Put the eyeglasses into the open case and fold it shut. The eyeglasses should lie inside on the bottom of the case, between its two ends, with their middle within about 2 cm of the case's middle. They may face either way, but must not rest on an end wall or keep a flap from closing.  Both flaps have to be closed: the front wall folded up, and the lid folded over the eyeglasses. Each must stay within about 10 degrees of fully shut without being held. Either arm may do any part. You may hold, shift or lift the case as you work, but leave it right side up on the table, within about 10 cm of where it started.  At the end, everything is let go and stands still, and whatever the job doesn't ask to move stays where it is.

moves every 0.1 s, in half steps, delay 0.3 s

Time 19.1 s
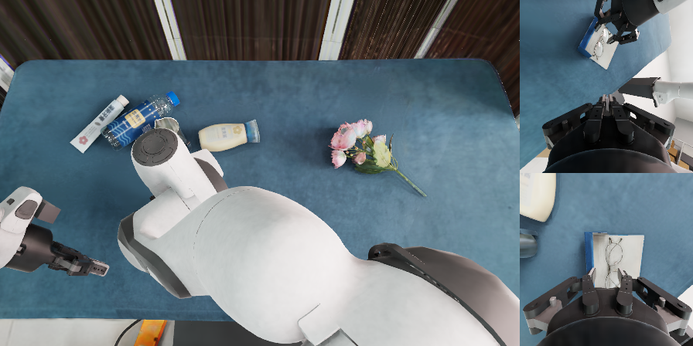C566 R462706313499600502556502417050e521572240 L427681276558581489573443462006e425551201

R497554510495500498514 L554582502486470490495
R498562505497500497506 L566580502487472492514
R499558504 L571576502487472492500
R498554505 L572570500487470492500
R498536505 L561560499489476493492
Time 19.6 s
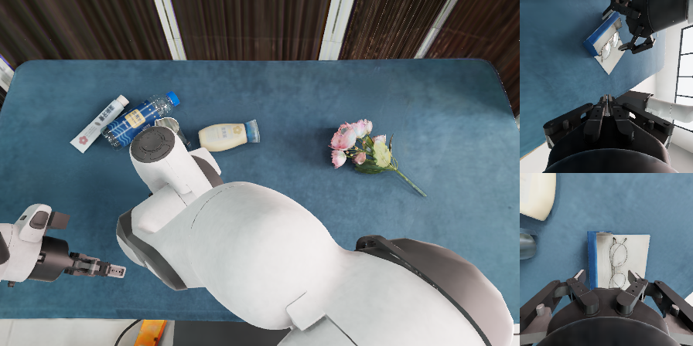C566 R461710315500600501555500417085e520575242 L433692277566575496573434484004e424552212

R496520508 L551552499492482496486
R496508508 L542544498496490499489
R494502508 L540540499
R496502508 L538536499
R498502505 L535532498
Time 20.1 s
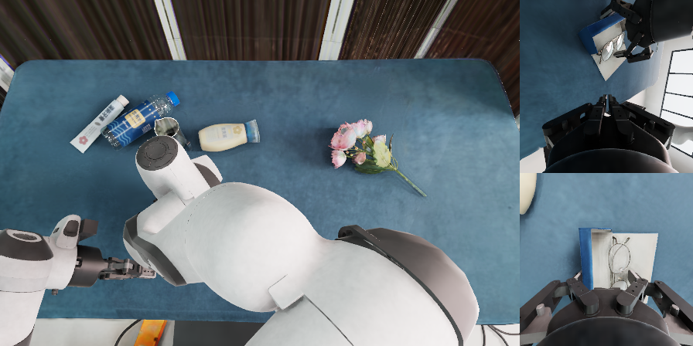C566 R461717314501600499556499417085e517579245 L445702278572570501570428501006e425555223

R498504505 L529528498
R499504503 L518522498
L515520499
L513520500
L517520500
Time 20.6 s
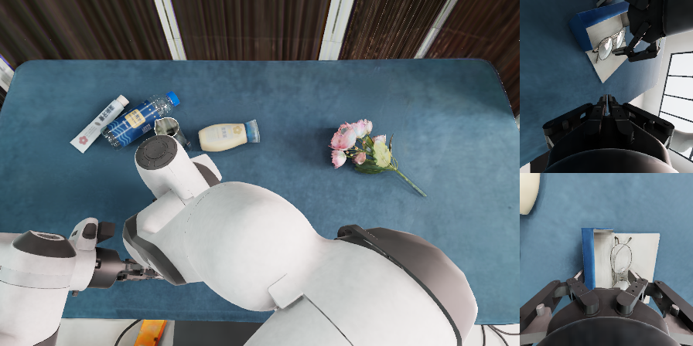C566 R461717315501600500555500417085e517580246 L451705278572569502569428503005e427556228

L519522500
L519522500
L513520500
L506516500
L503514501
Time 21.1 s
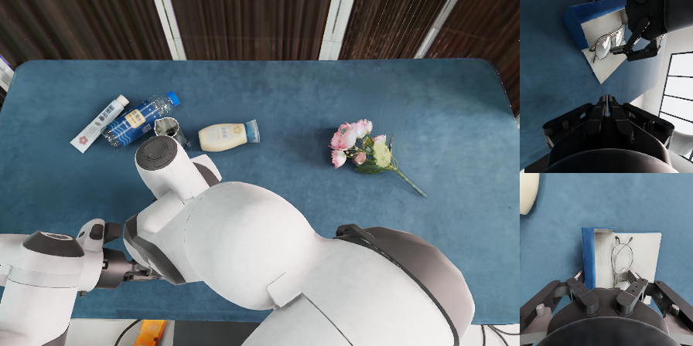C566 R460718315501600500555500417085e517580246 L454707278572569502569428503005e428557229

L501512502
L501512502
L501512502
L501512502
L503510501
L501506502
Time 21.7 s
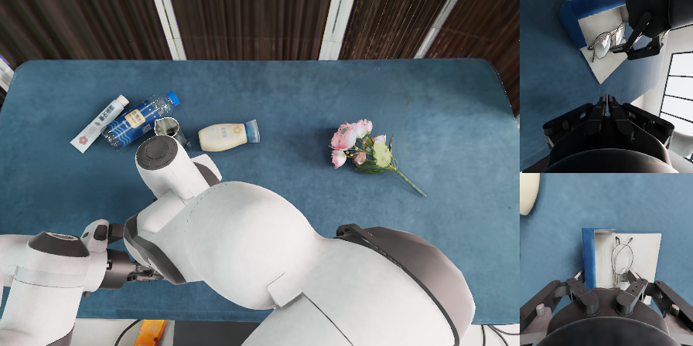C566 R461718315501600500555500417085e517580246 L455708278572570502570428503005e429557230

hold
hold
hold
hold
hold
